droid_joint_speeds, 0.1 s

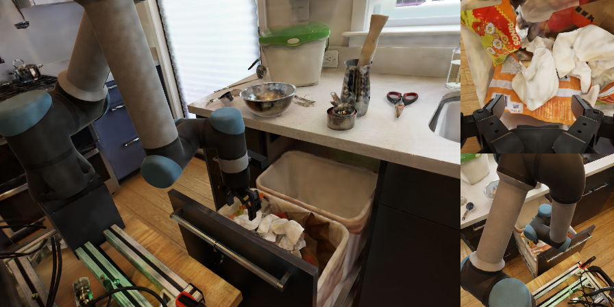R joints -244 -46 132 -176 -90 -57, 305 -323 -151, 0 0 -100, -13 -99 0, 85. Camera -103 -733 382, 60 62 -51, 65 -75 -13

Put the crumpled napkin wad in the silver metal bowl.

[0.01, 0.15, -0.07, -0.06, 0.00, -0.23, 0.00]
